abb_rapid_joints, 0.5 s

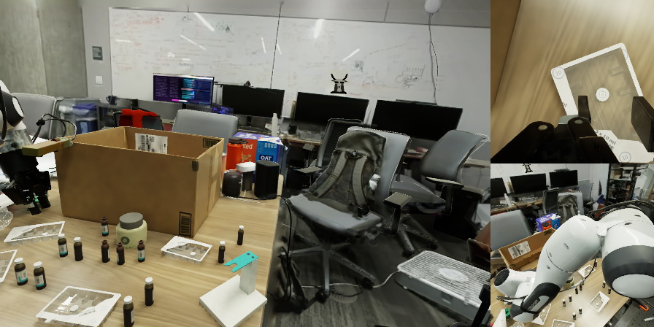R joints 47 44 -10 -97 -11 134 -61, 532 368 91, 9 -26 -96, -95 -31 -1, 32. Camera 27 -302 449, 95 17 -27, 20 -97 9
MoveAbsJ [47.5,44.5,-9.9,-97.1,-11.0,134.2,-60.5], vmax, fine, tool0;
g_MoveTo 32.5;

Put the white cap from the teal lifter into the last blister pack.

MoveAbsJ [47.6,35.5,-10.0,-100.1,-11.6,128.3,-62.6], vmax, fine, tool0;
g_MoveTo 83.0;
